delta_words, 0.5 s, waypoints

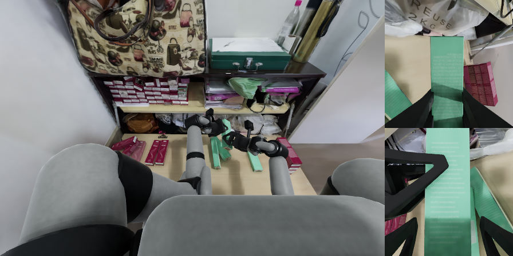R 190 544 442, -46 57 68, 80 60 5, 69. L 178 535 510, 76 51 41, 61 -77 -18, 25. Base. Camera 718, 0 72 70, 100 0 0

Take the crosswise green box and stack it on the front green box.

R left 2 down 1 away 3 tipaway 0 close 18 L down 1 tipaway 0 close 6 B500500500
